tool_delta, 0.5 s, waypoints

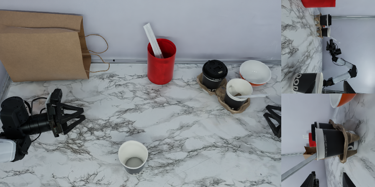R 401 762 445, -60 19 78, 13 98 -14, 39. L -200 711 414, 95 10 30, 9 -100 4, 39. Camera 864, -2 82 57, 100 2 0

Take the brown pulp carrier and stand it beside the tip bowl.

R491513494496497503501 L500500500500500500501
